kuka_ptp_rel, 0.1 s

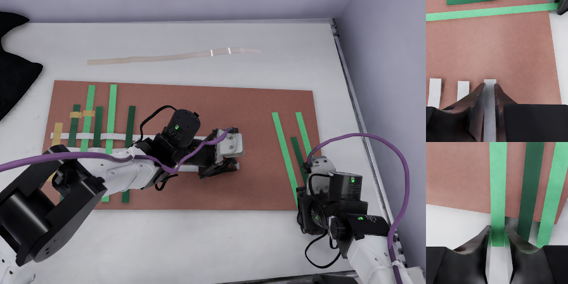R joints -6 57 22 -30 -6 -13, 183 -311 17, 43 7 -90, 15 -99 -1, 15. L joints -46 127 73 26 42 18, 305 -149 38, -1 -93 -37, -100 0 2, 14. Camera 18 -1 847, 39 -12 -91, -4 -99 11

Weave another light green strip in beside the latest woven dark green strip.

R: PTP_REL {A1 0.11, A2 -0.01, A3 -0.03, A4 0.09, A5 0.05, A6 0.04}
R: GRIP(7.8)
L: PTP_REL {A1 0.66, A2 0.48, A3 -1.84, A4 6.70, A5 1.13, A6 -3.22}
L: GRIP(6.4)
